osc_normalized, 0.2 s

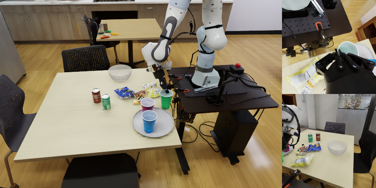R 286 115 108, -41 32 -85, 29 94 21, 8. Camera 578 1133 859, -9 -80 -60, -99 11 0

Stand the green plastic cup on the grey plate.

[0.000, 0.000, 0.002, 0.000, 0.000, 0.000, 0.84]
